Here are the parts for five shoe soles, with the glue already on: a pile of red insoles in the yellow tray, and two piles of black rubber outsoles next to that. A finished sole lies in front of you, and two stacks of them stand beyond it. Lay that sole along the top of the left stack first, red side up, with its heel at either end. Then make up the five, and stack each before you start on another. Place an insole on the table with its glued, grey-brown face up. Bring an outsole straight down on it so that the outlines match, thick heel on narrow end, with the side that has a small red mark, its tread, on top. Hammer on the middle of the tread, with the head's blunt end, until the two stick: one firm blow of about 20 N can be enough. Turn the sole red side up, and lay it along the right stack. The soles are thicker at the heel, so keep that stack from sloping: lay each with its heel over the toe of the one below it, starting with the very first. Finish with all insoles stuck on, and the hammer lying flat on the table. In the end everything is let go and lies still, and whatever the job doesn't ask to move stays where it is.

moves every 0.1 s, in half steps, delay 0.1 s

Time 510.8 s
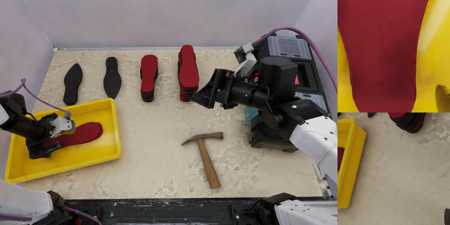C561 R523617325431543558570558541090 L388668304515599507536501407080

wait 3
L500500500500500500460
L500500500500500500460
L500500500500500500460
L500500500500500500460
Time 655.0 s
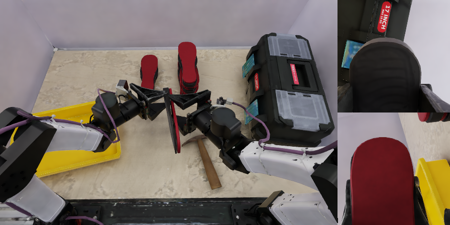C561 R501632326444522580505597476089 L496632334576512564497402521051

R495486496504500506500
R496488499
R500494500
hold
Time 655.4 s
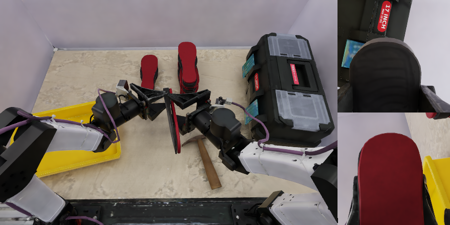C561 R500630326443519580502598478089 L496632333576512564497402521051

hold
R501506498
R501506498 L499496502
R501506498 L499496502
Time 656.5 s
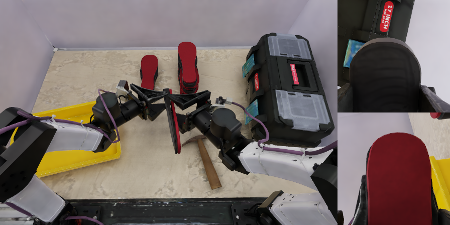C561 R500631326443520580502597478059 L496632333576512564497402522051

R501498498500500500460
R501498498500500500460
R501498498500500500460
L499500502500500500540
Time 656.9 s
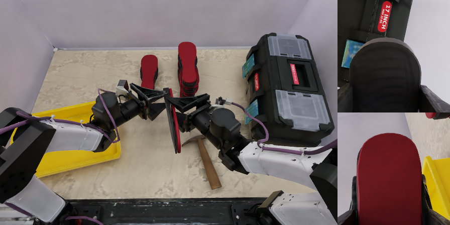C561 R500631326443520580502597478058 L496632333576512564497402522051

L499500502500500500540
L499502502500500500537
R502496501
R502492501 L500504500
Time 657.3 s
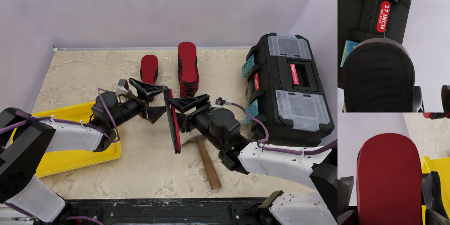C561 R500631326443521580503597477058 L496631334576512564497402521090

R502492501 L500504500
R502492501 L500504500
R504492501 L496504501
R506492500 L492504499
R513492500 L480504497
R518496502 L472504494
R524496504 L454504492
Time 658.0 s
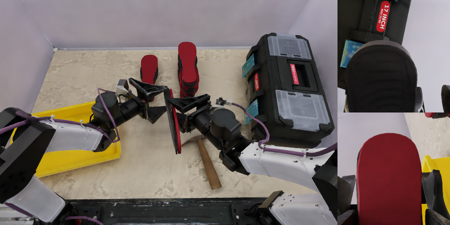C561 R501630325444520580502597478058 L495631334576511564497402521090

R530496511501500496490 L443506488501502503500
R529488521502498488490 L440510478503504510500
R525480530503494480490 L443510475507508517500
R518468549506492466490 L447506470511512527500
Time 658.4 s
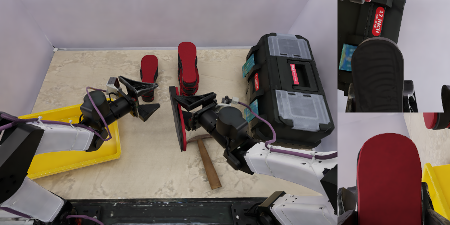C561 R507630328447523581507597477058 L486627335575509566498401515090

R510450567509490457490 L448512466512514538500
R504440578512490449490 L450522463511516546500
R506448577510488444490 L450530461511516551500
R506478549504490455490 L467540469502514541500
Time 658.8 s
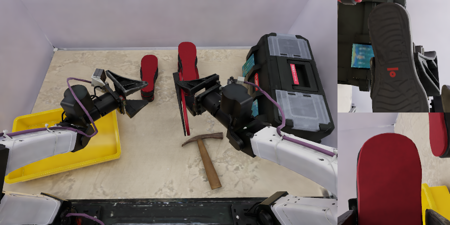C561 R508619339450526582523596484058 L478622332575512565513401503090

R509500552499492451490 L467538473504514542500
R511518557494492445490 L465530474506516543500
R513514577497492437490 L454522473512516549500
R519496588503494437490 L449510471516516550500
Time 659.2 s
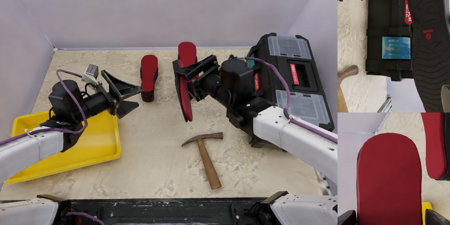C561 R509617348454536581543589485058 L472622330575521563531405495090

R522496587506494436490 L450512467515518552500
R525506585505494434490 L449522465513518553500
R526516586503496433490 L447528464510518555500
R530520587504496431490 L447528464511518553500
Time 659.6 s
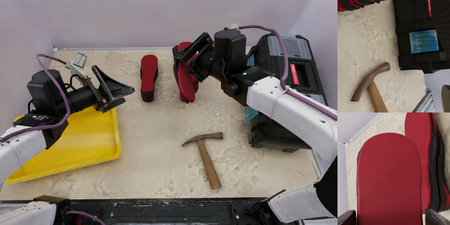C561 R510613361462543582566575491058 L465618328572529563552417479090

R533524586504498431490 L448524462511518553500
R535524587504498431490 L448520462513518552500
R536528588505498432490 L448518462513518552500
R536530588505498432490 L447518464513516552500
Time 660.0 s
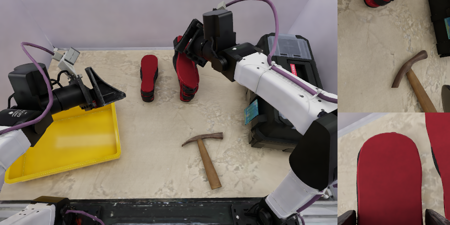C561 R512614373473549583584554495058 L457616325568538563568435466090

R538538588505498432490 L452520468509514546500
R538540588505498434490 L455522471506512543500
R533534561503498450490 L467528480500508530500
R532534554502498454490 L474528482494504521500
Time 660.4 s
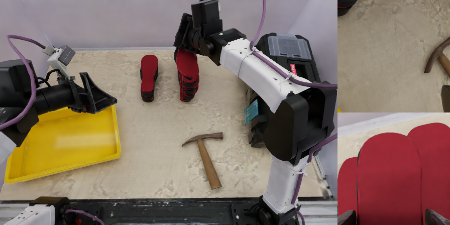C561 R514619386485552584596529498058 L452614322564544563576453455090

R532532546502500458490 L481528487493502514500
R527524554505500462490 L485524488492502510500
R525522543505500470490 L486518491493500508500
R522524533503500474490 L490516492492500505500
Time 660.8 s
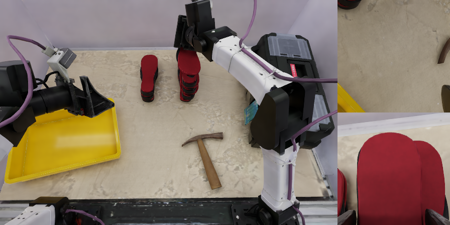C561 R516624391492552585599514500058 L450615321563547562578458454090

R521522529502502477490 L492514493492498504500
R518516532505502481490 L494514494492498504500
R516514531504502482490 L494516494491498501500
R515514529504502484490 L493514495491498501500
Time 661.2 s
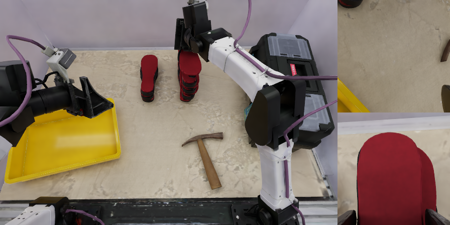C561 R517627393496553584600506501058 L450616321562548562578458454090

R511512527505502487490 L495512496494500500500
R510510525506502489490 L498508499
R511510523505502491490 L502506501
R509506522506502494490 L504504501
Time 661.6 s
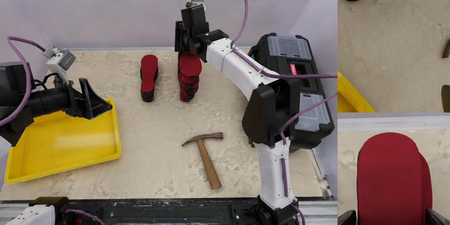C561 R518629394498553584600502501058 L449617320561550562579458455090

R510506520506502496490 L504502501
R508506518504502495490
R508508518
R509510516
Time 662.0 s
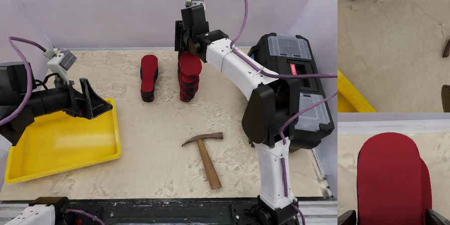C561 R517629395498553585600502501058 L449617320561550561579457456090

R509510516
R507506515
R506496513
R505484510
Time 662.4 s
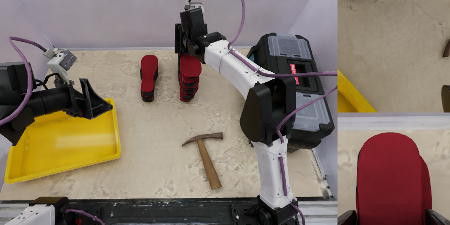C561 R518633396500554584600499501058 L449617320561550561579457456090

R504480508506502502490
R501484503
R500492500
R499496497
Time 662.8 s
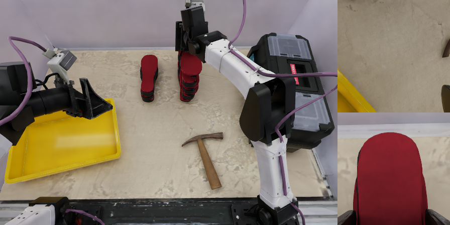C561 R519631397500552586600500500058 L449617320561550561579457456090

R499496497
R499498497
R499496497
R499496497
R499498497
R499498497
R499498497
R499498497
R499498497
R499502497
R501504498499502502490
R501514496
R503522497499506502490
R503526497499506502490
R503528497499506502490
R503530497
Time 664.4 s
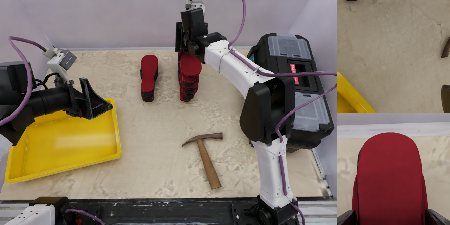C561 R519632397501552586600500499058 L449617320562550561579457455090

R501530498
R501528496
R501524498
R501524498
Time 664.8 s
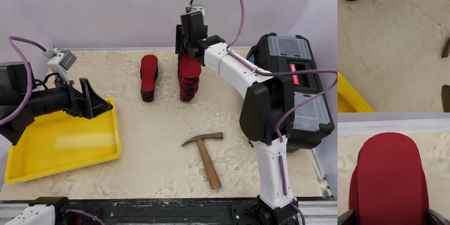C561 R519634397501551586600500498058 L449617320562550561579457455090

R501520496
R501520496
R501518496
R501516496
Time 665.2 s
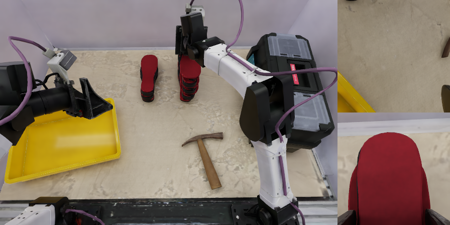C561 R519635397501551586600501498058 L449617320562550561579457455090

R501516496
R503518497
R503516497
R501512496
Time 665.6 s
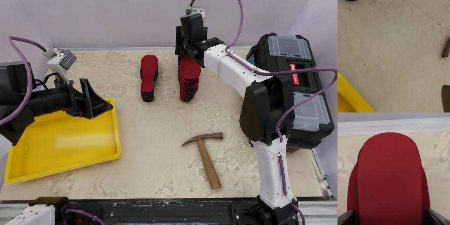C561 R519637397502551586600501497058 L449617320562550561579457455090

R501504498
hold
hold
hold
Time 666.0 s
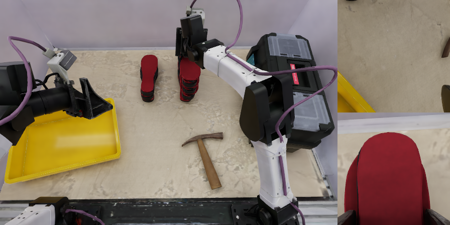C561 R519637397502551586600501497058 L449617320562550561579457455090

R501500498498500499533
R501500498498500499533
R501500498498500499531
hold
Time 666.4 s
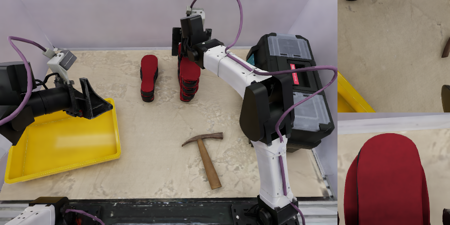C561 R520637397503551586600501497090 L449617320562550561579457455090

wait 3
R498496499
R498490499
R498476499
R500462500
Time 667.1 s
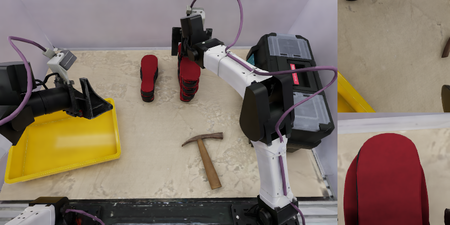C561 R520636397503551586600501497090 L449617320562550561579457455090

R500448500
R501440498
R503440486
R506452477
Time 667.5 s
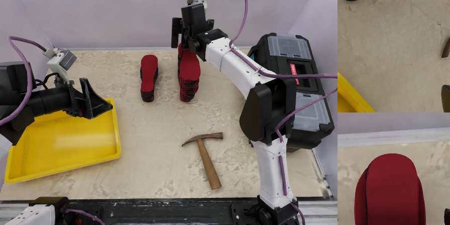C561 R519624398502548588600503497090 L449617320562550561579457455090

R519476447491500497500
R529476425492500497500
R526474435
R526470433
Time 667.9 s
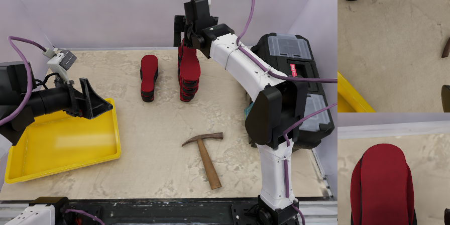C561 R523622389503553585600500496090 L449617320562550561579457455090

R523482436
R529510419
R519510441
R515496446
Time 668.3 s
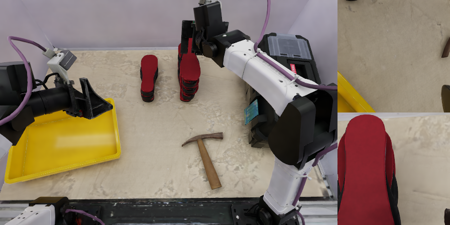C561 R528620378503554584600500496090 L449617320562550561579457455090

R513492445508500503500
R517504430
R512502438
R507496451
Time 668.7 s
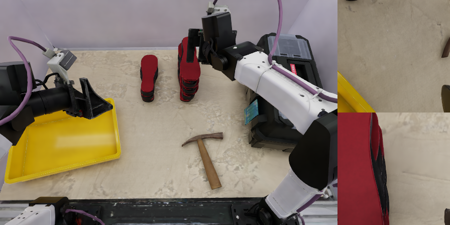C561 R532618368503553585600500496090 L449617320562550561579457455090

R505502463
R507514464
R505516468
R501514473
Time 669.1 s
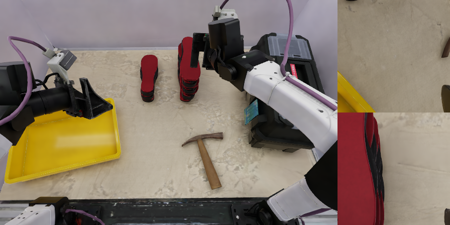C561 R534617362503551586600501496090 L449617320562550561579457455090

R499512478
R497512486
R497514486
R497514484
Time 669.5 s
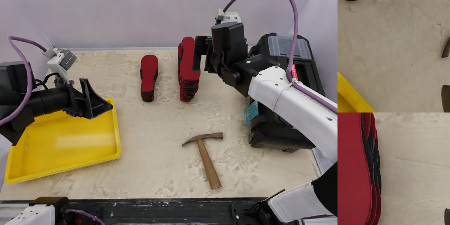C561 R535616360503551586600502496090 L449617320562550561579457455090

R499516478
R498514482
R497514486
R494516494
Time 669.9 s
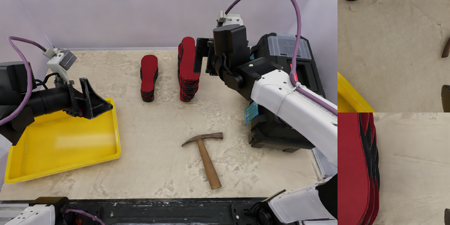C561 R536616358503550586600502496090 L449617320562550561579457455090

R493520495
R493520495
R493520495
R494516498
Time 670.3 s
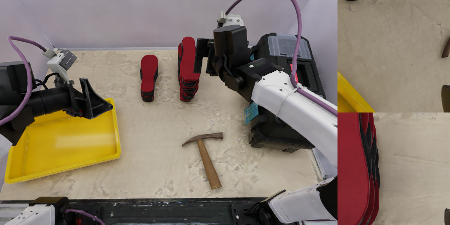C561 R535617357503551586600501496090 L449617320562550561579457455090

R496508501
R499504502
R499504502
R500506500
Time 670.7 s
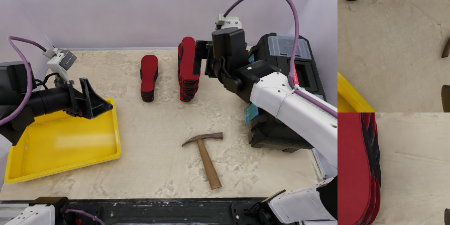C561 R535617357503551586600501496090 L449617320562550561579457455090

R500506500
R500504500
R500504500
R500504500
R500504500
R500504500
R500504500
R500504500
R500504500
R500504500
R500504500
hold
R500504500
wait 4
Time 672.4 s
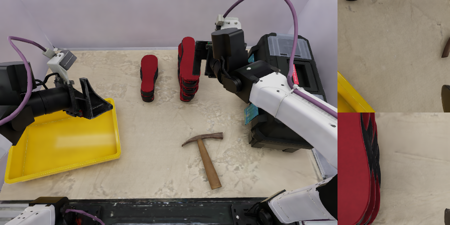C561 R535618357503551586600501496090 L449617320562550561579457455090

done
